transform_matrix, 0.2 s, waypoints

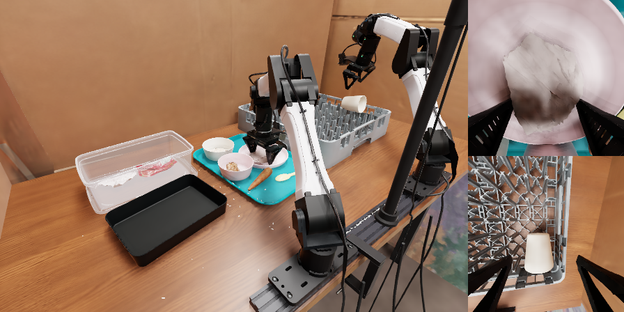R 430 -493 209, 23 -14 -96, 7 -99 16, 93. L 415 40 22, 0 0 -100, -100 -7 0, 92. Camera -173 564 475, 72 -49 -50, -57 -82 -1
right matrix: 0.971 0.066 0.231 0.430 0.099 -0.986 -0.137 -0.493 0.219 0.156 -0.963 0.209; gripper: 0.093
left matrix: 0.069 -0.998 0.004 0.415 -0.998 -0.069 0.000 0.040 0.001 -0.004 -1.000 0.022; gripper: 0.092

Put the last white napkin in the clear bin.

right matrix: 0.971 0.063 0.229 0.430 0.096 -0.986 -0.136 -0.493 0.217 0.154 -0.964 0.209
left matrix: 0.066 -0.998 -0.013 0.412 -0.998 -0.066 0.006 0.046 -0.007 0.012 -1.000 0.018; gripper: 0.093
